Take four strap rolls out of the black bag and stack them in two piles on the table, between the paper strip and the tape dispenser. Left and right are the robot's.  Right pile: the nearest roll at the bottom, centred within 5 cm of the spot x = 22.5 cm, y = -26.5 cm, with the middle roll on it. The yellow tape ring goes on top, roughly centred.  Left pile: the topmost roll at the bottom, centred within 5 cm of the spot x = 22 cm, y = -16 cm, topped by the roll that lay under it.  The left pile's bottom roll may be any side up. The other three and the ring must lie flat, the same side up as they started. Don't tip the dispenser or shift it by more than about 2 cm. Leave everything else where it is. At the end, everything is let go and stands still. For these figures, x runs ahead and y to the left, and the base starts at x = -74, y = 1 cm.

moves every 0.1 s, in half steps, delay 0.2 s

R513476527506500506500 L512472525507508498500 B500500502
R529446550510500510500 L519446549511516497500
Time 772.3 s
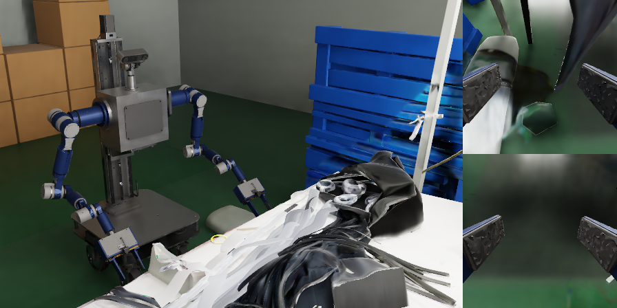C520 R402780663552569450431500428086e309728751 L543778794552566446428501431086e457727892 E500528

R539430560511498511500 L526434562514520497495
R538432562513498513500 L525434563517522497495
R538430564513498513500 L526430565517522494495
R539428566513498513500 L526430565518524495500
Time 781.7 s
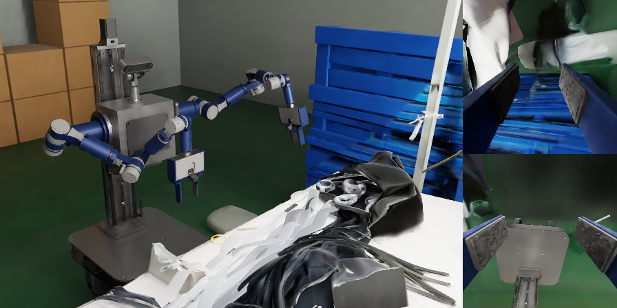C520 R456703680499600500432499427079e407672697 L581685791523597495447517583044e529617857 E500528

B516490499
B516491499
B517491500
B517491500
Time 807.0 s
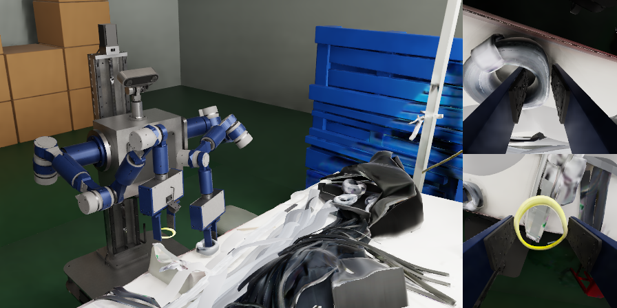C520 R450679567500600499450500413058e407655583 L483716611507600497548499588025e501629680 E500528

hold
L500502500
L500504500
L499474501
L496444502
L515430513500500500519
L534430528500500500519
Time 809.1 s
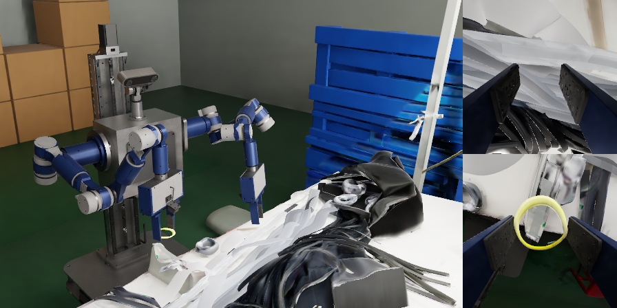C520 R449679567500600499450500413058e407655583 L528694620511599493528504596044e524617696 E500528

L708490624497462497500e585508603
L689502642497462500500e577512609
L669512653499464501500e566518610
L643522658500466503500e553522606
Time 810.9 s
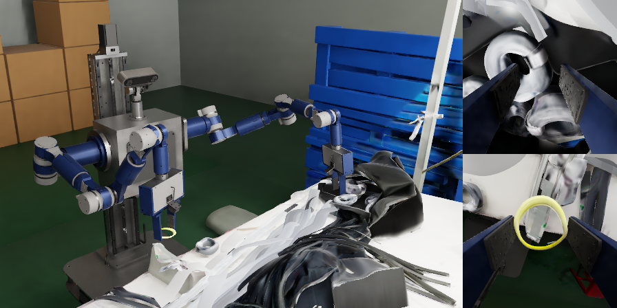C520 R450679567500600499451500413058e407655583 L608701690513599498466506594044e556626748 E500528

L501522499
L503526500
L503522500
L503522500
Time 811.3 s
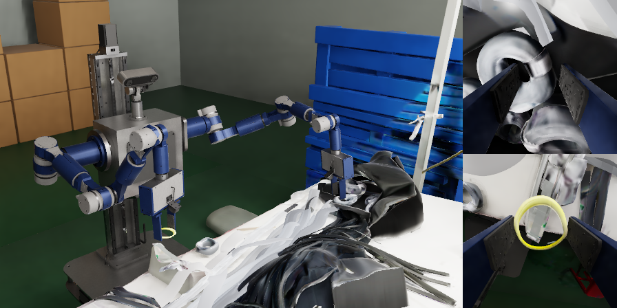C520 R450679567500600499451500413058e407655583 L608706689513599497461508592044e556628748 E500528

L503526500
L503520500
L501508501500500500460
L500502500500500500460
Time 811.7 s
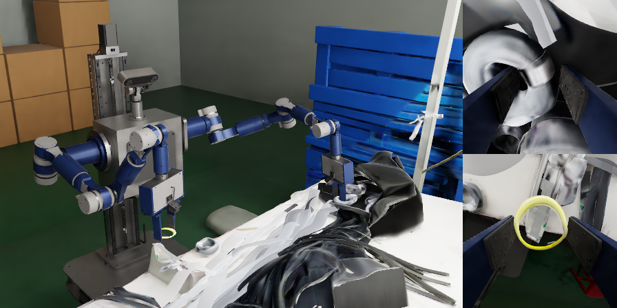C520 R450679567500600499451500413058e407655583 L609711689513599497461508592044e557630748 E500528

L500500500500500500476
L500500500500500500476
L500500500500500500476
L499488499
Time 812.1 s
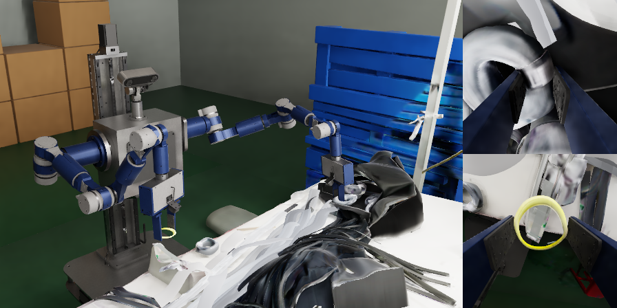C520 R450679567500600499451500413058e407655583 L609711689513599497461507592025e557630748 E500528

L496476496
L486440485
L475406474
L484436482
L495482493
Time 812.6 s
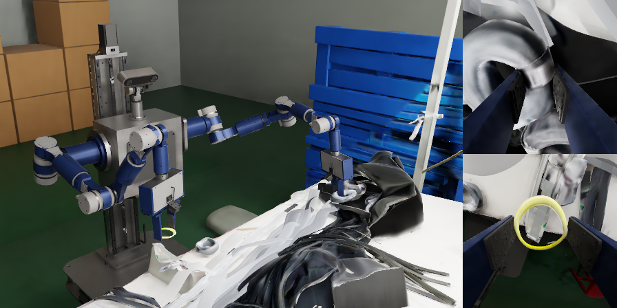C520 R450679567500600499451500413058e407655583 L607703688512599498461507592025e556627747 E500528

hold
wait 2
L497498492e498498496
L487490470500500497490e495494479
L471482439501502496490e489488458
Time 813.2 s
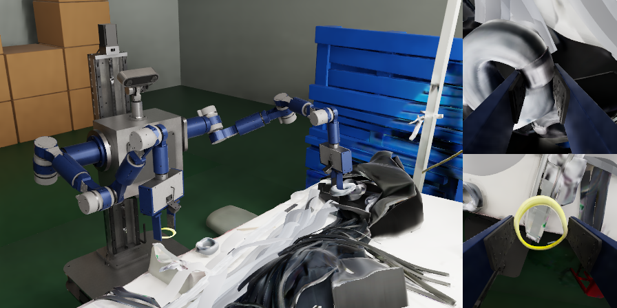C520 R450679567500600499450500413058e407655583 L605697685513599497462508592025e555624745 E500528

L453474409501506496490e482484436
L429472385498508496490e473482419
L405474366498508496490e463480407
L381478355500510497490e451484394
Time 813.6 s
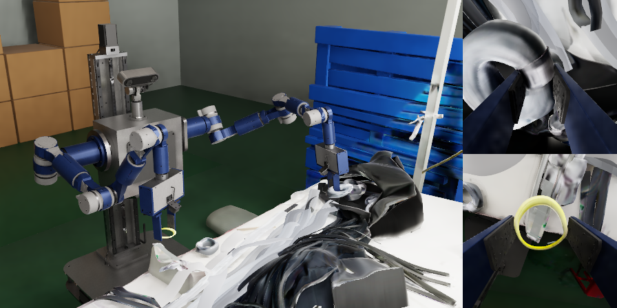C520 R450679567500600499451500413058e407655583 L598693671516599497463508593025e551621735 E500528

L354488352500514497490e439490388
L330498357500514500490e426494391
L309508368500514503490e415502391
L291520385502514504490e405508396
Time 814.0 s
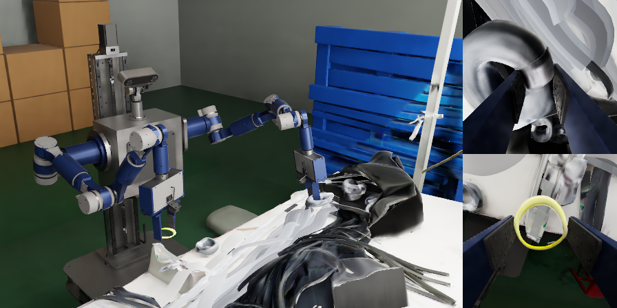C520 R450679567500600499451500413058e407655583 L571689641518598495470510595025e540619714 E500528

L283528407504516504490e400516405
L280534431506516505490e395520416
L288540454506514508490e399522430
L305540475506512508490e405524444
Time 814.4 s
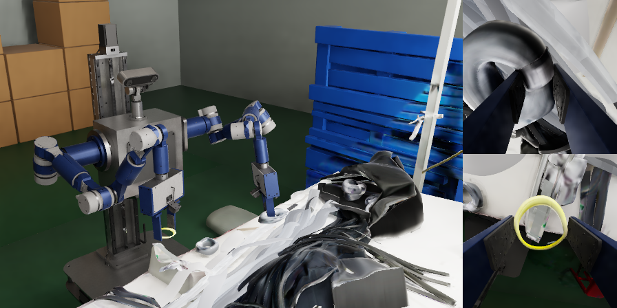C520 R450679567500600499450500413058e407655583 L528693618514599495479508597025e522620693 E500528

L328538491507510507490e413526456
L358532502509508505490e425524467
L395524506506506503490e444518479
L439516505e470508489
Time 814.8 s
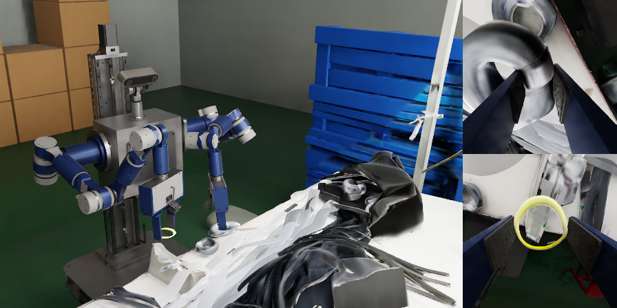C520 R450679567500600499450500413058e407655583 L489701613508600499486502599025e504625682 E500528

L479506503e490502496
hold
hold
hold
